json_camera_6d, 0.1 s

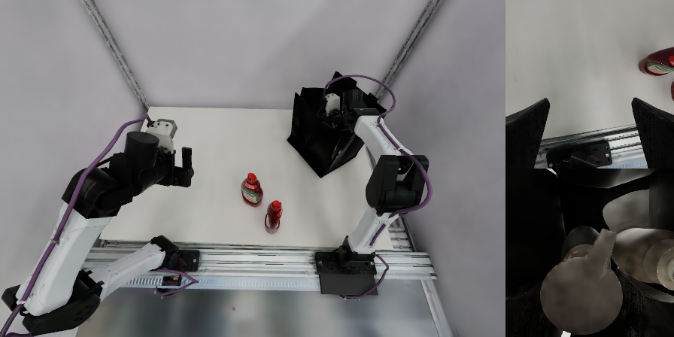R 290 -138 898, -27 -9 96, 90 -37 22, 63. L -217 -1 623, 15 -33 93, 98 17 -10, 86. Camera 855, 0 -52 -86
{"right": {"position": [0.290, -0.138, 0.898], "rotation": [-0.333, -0.925, -0.183, 0.903, -0.368, 0.222], "gripper": 0.063}, "left": {"position": [-0.217, -0.001, 0.623], "rotation": [0.125, -0.930, -0.345, 0.981, 0.168, -0.095], "gripper": 0.086}}

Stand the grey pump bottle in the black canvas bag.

{"right": {"position": [0.290, -0.137, 0.901], "rotation": [-0.339, -0.925, -0.173, 0.900, -0.372, 0.226], "gripper": 0.066}, "left": {"position": [-0.217, -0.001, 0.623], "rotation": [0.125, -0.930, -0.345, 0.981, 0.167, -0.095], "gripper": 0.086}}
